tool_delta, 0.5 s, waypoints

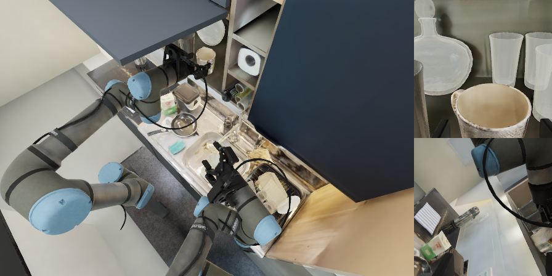R 8 635 284, -52 12 84, 42 -82 38, 88. L -22 553 652, 64 26 73, 75 0 -66, 87. Camera 1300, 0 88 47, 100 0 0

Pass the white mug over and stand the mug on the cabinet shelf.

L512499469500500500501
